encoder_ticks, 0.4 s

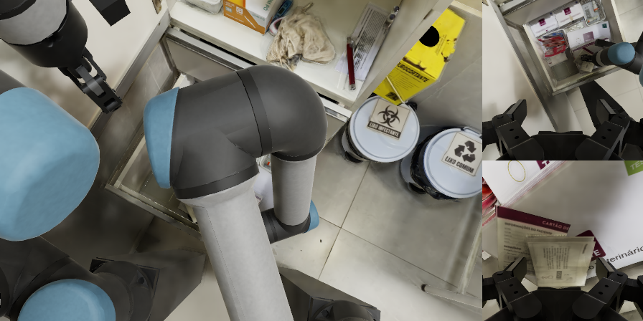R joints -152 -22 132 -207 -77 81, 250 116 -258, 0 25 -97, -79 -59 -15, 85. L joints -203 -117 116 -90 -89 18, 335 238 320, 3 1 -100, -65 -76 -2, 85. Camera 151 2 758, 23 4 -97, 17 -99 0
322,1801,3553,-313,1170,2973,85,-261,718,3368,1022,1036,2249,85

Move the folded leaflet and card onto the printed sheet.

318,1813,3545,-316,1170,2970,85,-261,718,3368,1022,1036,2249,85
